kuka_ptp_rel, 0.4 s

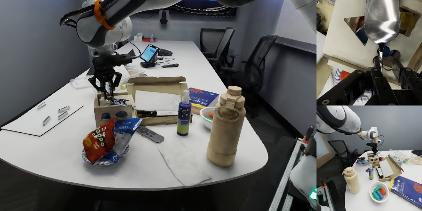R joints 28 47 -19 -75 11 119 20, 720 173 144, 0 -7 -100, 20 98 -7, 25. Camera 78 566 448, 61 -67 -43, -73 -68 2

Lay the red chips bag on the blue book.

PTP_REL {A1 3.25, A2 -6.74, A3 -1.04, A4 -7.45, A5 -0.32, A6 1.48, A7 4.18}
GRIP(25.7)
